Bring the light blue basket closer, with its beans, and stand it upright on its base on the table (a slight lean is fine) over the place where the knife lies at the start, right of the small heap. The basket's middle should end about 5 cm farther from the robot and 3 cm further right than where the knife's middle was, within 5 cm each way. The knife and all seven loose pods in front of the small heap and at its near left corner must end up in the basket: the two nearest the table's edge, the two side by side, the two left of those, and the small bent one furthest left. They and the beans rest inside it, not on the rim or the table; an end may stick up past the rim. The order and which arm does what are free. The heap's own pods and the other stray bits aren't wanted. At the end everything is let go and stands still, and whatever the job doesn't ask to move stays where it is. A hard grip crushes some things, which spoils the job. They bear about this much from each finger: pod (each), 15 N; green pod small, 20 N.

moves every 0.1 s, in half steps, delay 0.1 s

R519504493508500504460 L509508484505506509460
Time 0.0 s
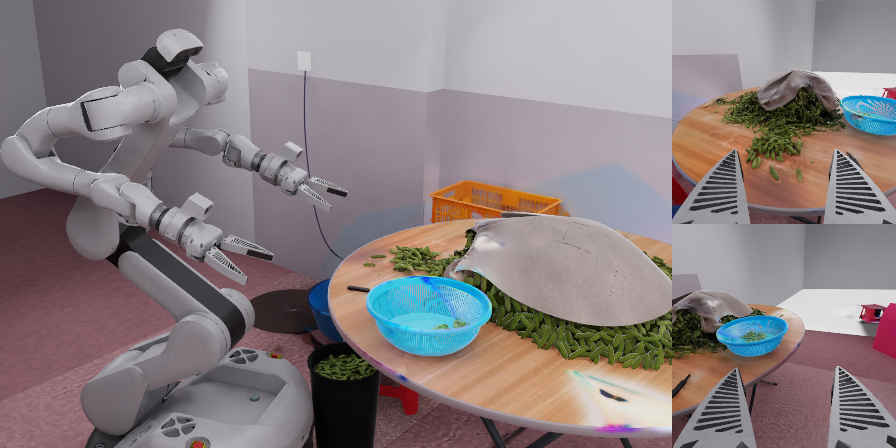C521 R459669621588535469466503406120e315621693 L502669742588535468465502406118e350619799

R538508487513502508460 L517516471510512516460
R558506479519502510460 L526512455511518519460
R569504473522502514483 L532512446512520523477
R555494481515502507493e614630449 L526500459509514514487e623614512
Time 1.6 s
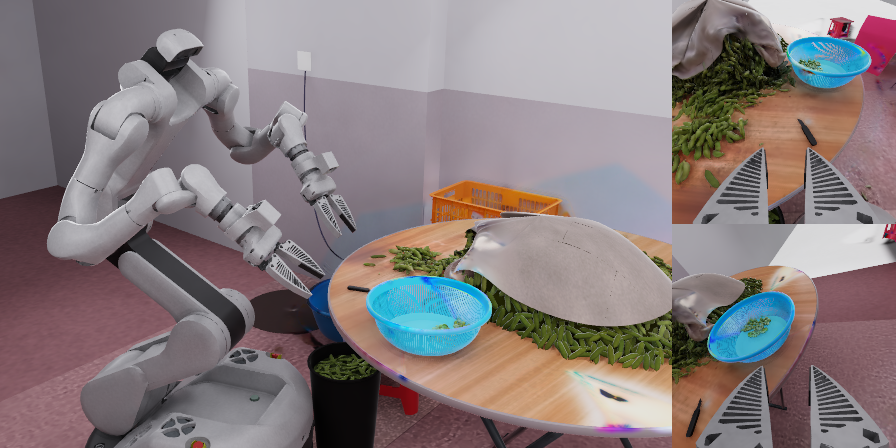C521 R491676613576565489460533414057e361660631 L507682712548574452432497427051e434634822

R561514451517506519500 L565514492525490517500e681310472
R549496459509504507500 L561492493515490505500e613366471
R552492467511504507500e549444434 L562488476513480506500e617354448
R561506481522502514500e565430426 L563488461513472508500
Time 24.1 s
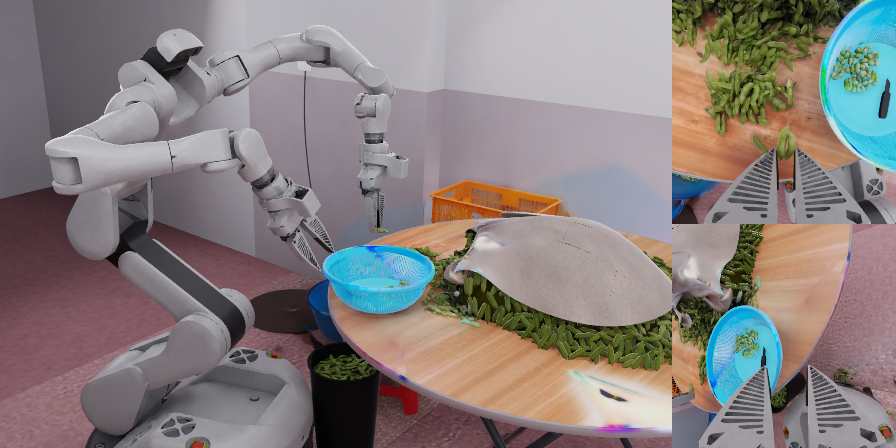C521 R494668632548584526452550428050e375610586 L526684726503600492451495413021e486555788

L491476467497506499500
L500490489
hold
hold
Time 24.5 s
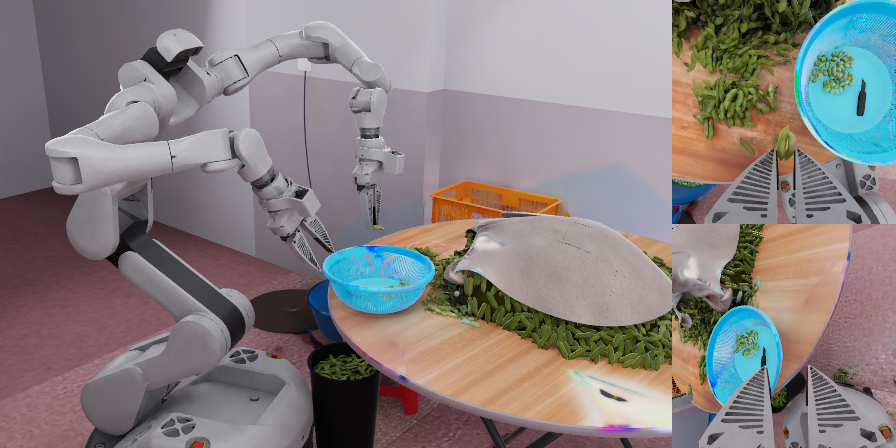C521 R494668632548584526452550428050e375610586 L524680720503600491448494415021e486553786

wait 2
L496498470
L491498439497500499500
L492500448
L490506448
L488506436e508486444
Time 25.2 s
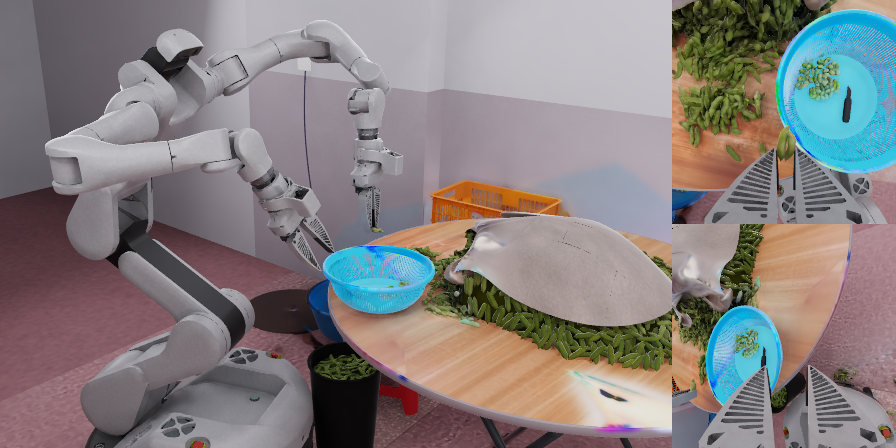C521 R494668632548584526452550428050e375610586 L523679711504599489448493415021e487552780

L488508430499500498500e506488439
L493506450
L492520454
L491536446497500499500
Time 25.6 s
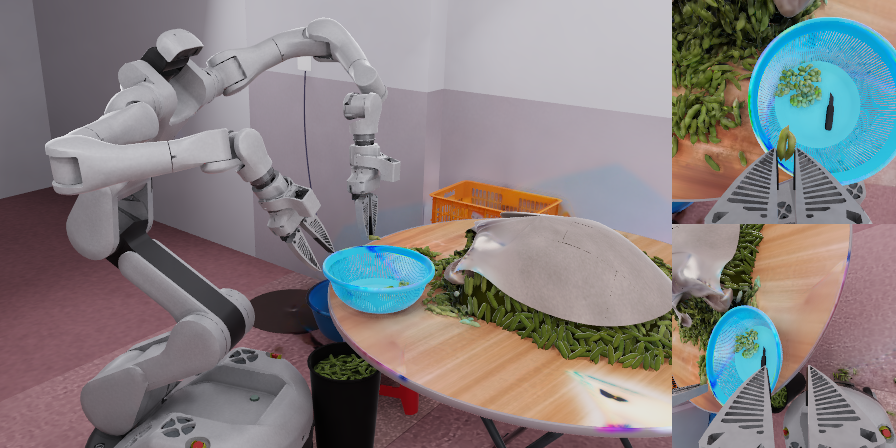C521 R494668632548584526452550428050e375610586 L521680699505599489448493415021e489551770

L487546439
L490532461
L493544475497500499500
L495560474
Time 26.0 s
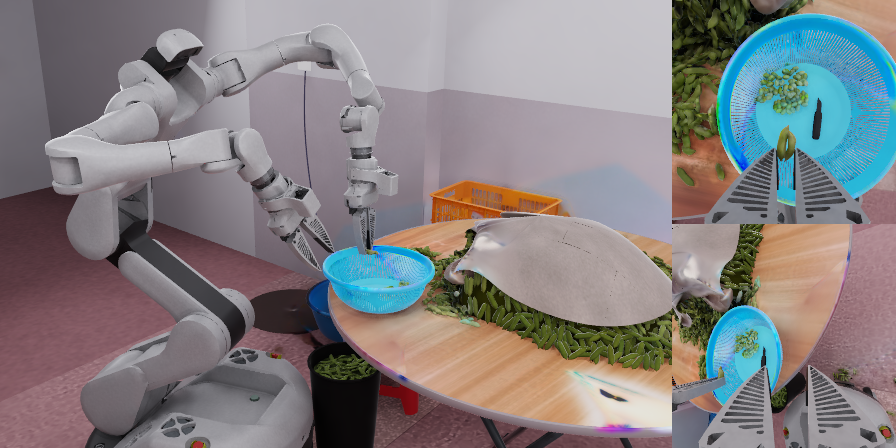C521 R494668632548584526452550428050e375610586 L519687690506599488448492415021e491554763

L491572474
L495552480
L496554482498500501500e513544489
L499564479e515554488
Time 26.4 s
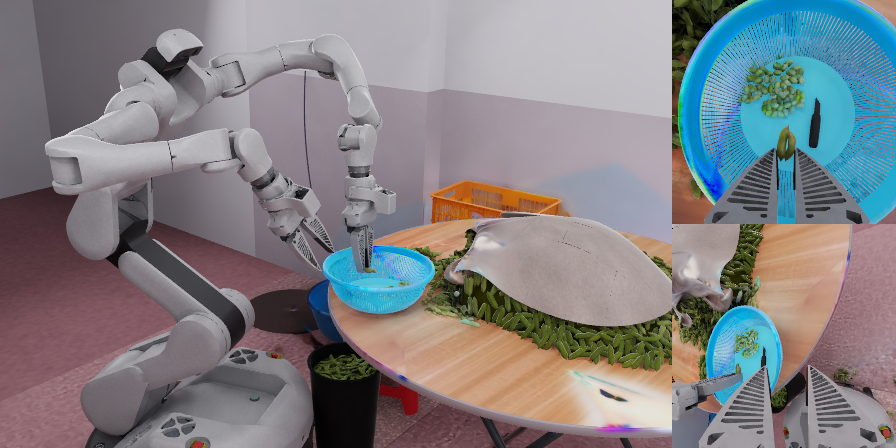C521 R494668632548584526452550428050e375610586 L518698685506599486448491415021e494561758

L494550494
L496520499500500500509
L502504499499500498509
L501502497499500498506
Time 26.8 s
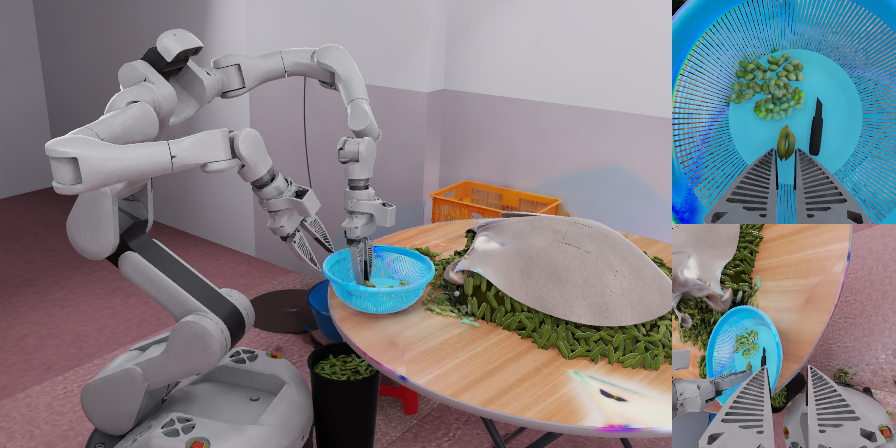C521 R494668632548584526452550428050e375610586 L518705683505599486448491415025e495567757

hold
hold
hold
L505478507
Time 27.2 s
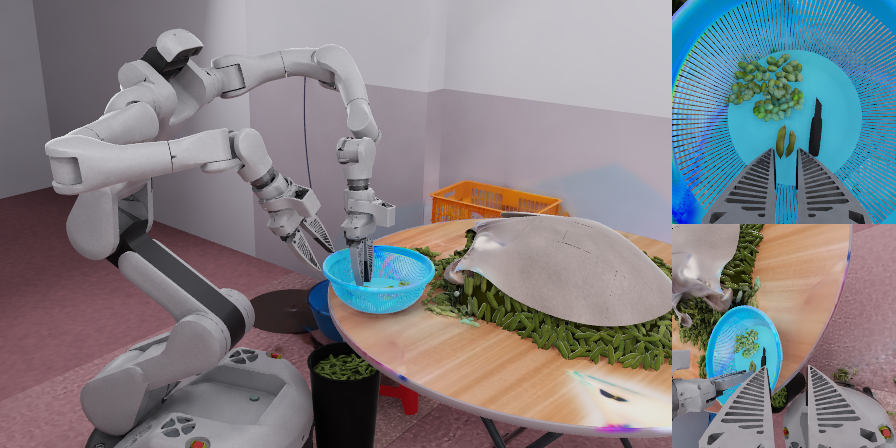C521 R494668632548584526452550428050e375610586 L518705683506599486448491415028e495566758

L507454514500502500500
L515430531
L517418543503502501500
L522416550
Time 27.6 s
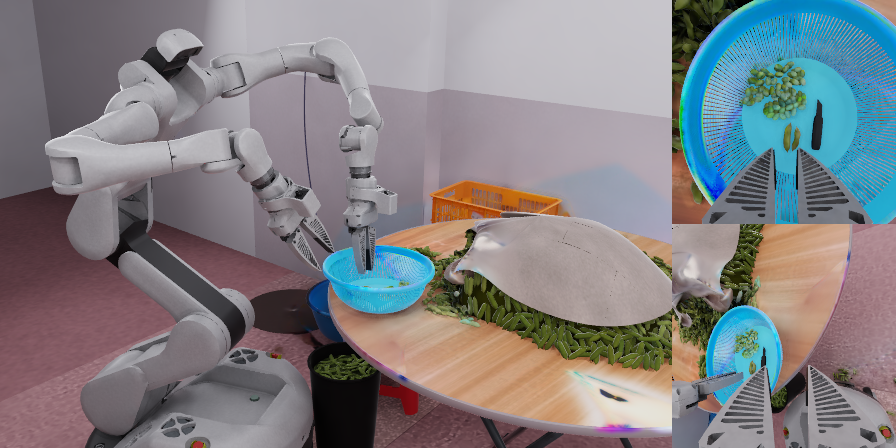C521 R494668632548584526452550428050e375610586 L520696687506599486447491416028e494562762

L525420553502502499500
L520436546
L514448533500502500500
L505472520
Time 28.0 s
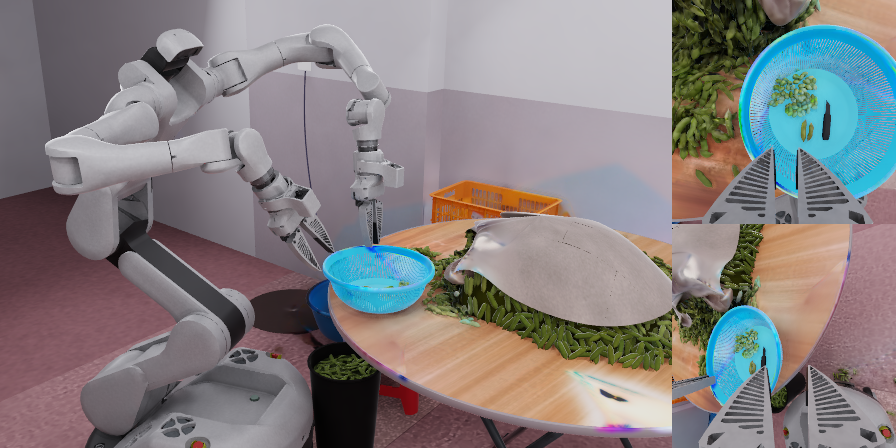C521 R494668632548584526452550428050e375610586 L524682696506599487445492417028e491554770

L500490506
hold
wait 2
L510502528503500503500
L522502556
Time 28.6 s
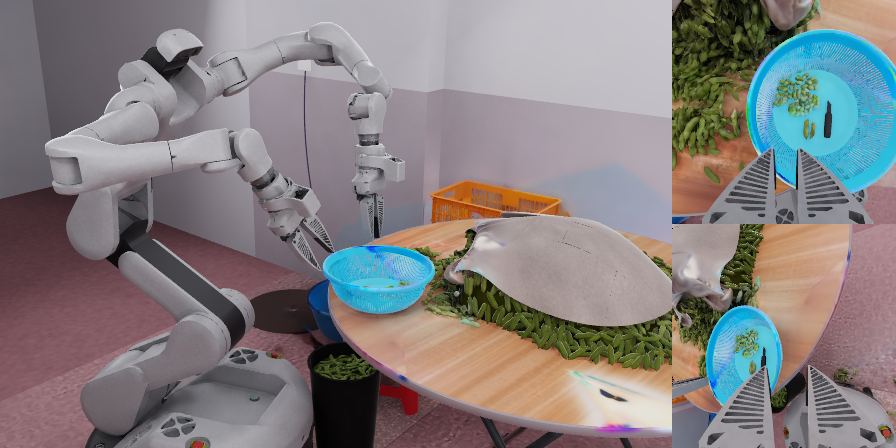C521 R494668632548584526452550428050e375610586 L525679699505599487445492417028e490553772

L523502547
L523506547504498501500
L527510558
L530512568504500501500
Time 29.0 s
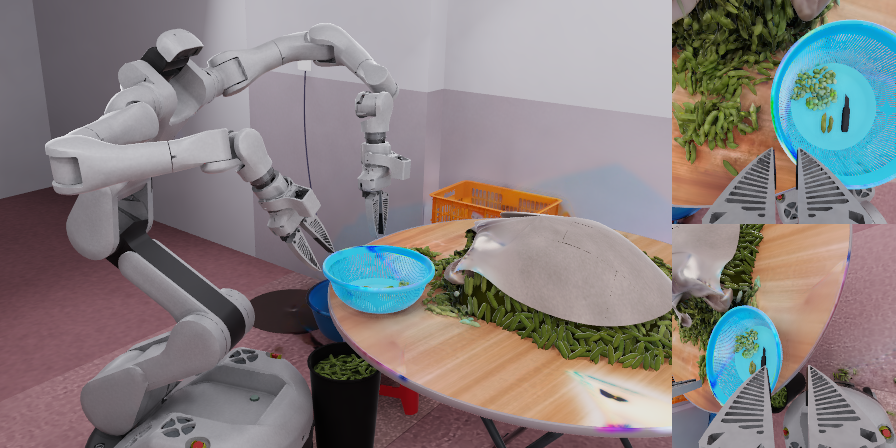C521 R494668632548584526452550428050e375610586 L529680709504599490445494417028e490554775

L518510545
L518516545503500501500
L524522557505500502500
L528526567
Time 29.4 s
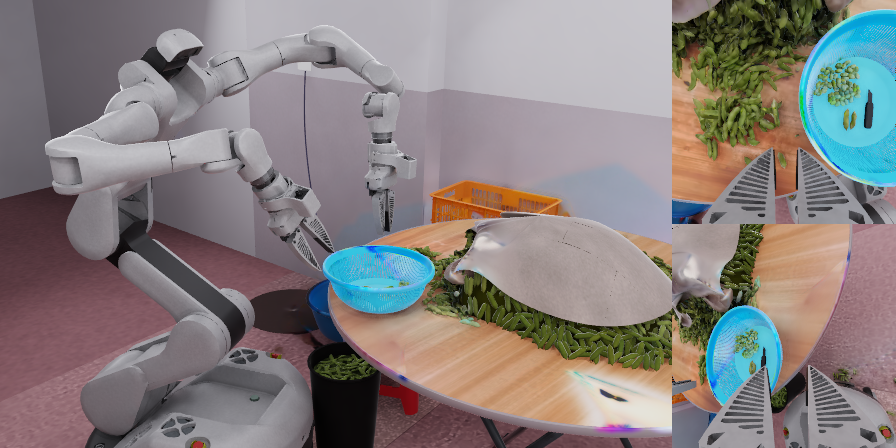C521 R494668632548584526452550428050e375610586 L534683719504600492445495417028e490556779

L517518543
L515520541503498501500
L523524553505500502500
L527528565
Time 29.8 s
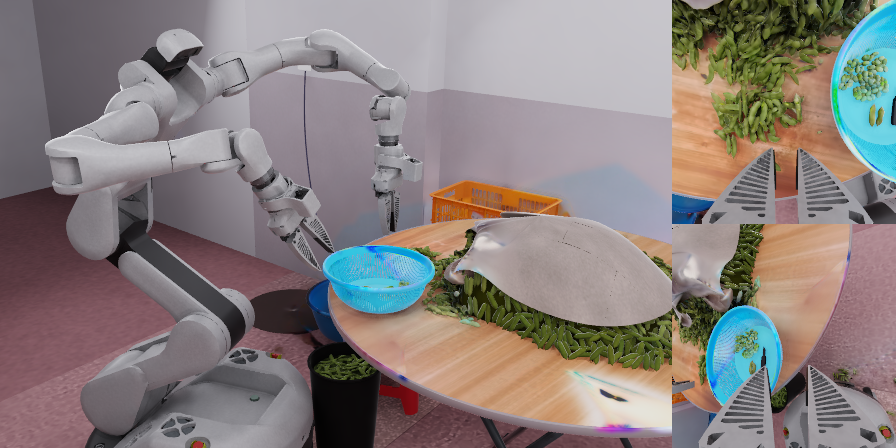C521 R494668632548584526452550428050e375610586 L538687730503600494445497417028e490559781

L515520541
L513522542503498503500
L523526553505500502500e504510494
L525530565
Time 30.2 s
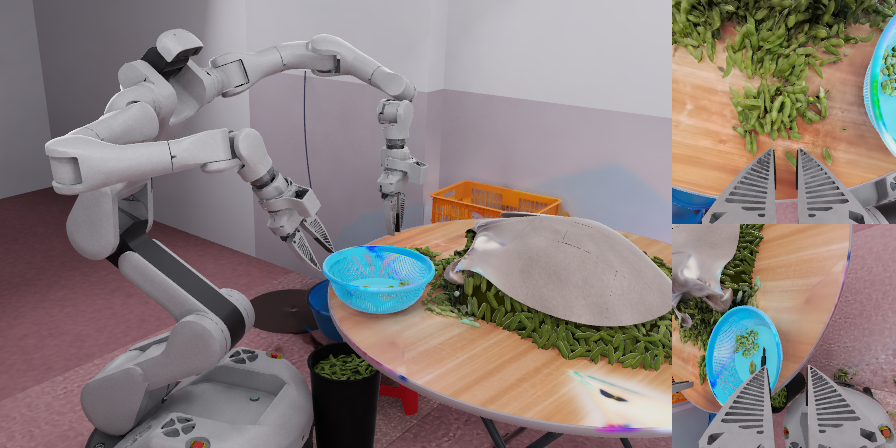C521 R494668632548584526452550428050e375610586 L542691740501600497445498416028e491562782

L516518539
L511530532503498501500
L515542535e509512482
L512544534504500501500e509512478
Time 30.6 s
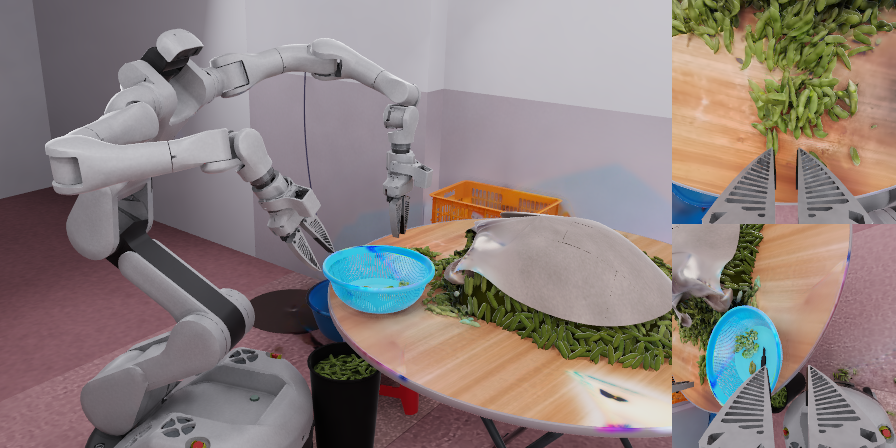C521 R494668632548584526452550428050e375610586 L545698749500600499445499416028e492565782

L520526521
L512516511
L504520505
L504524501
